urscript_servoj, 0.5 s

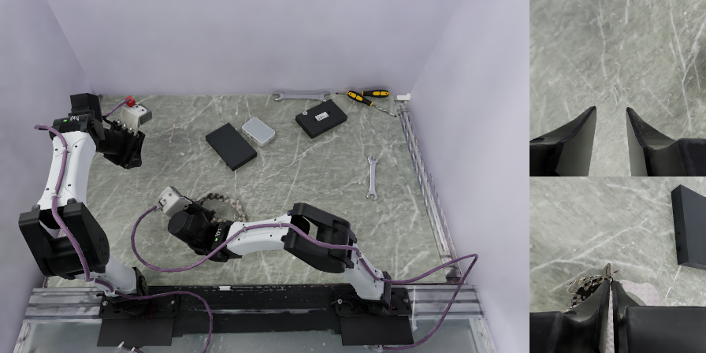R joints 75 125 80 13 45 -7, 257 177 78, 84 40 -37, 54 -69 48, 3. L joints 12 89 80 -56 23 40, 345 332 177, 46 -31 -83, -55 -83 1, 29. Camera -175 7 957, 51 -3 -86, -1 -100 3
servoj([1.3074, 2.1825, 1.3988, 0.2262, 0.7849, -0.1303]) # right
rq_move(245) # right
servoj([0.2157, 1.5563, 1.3904, -0.9807, 0.4063, 0.7005]) # left
rq_move(172) # left

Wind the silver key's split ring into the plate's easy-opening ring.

servoj([1.3059, 2.1818, 1.3574, 0.2192, 0.7723, -0.1342]) # right
rq_move(255) # right
rq_move(169) # left
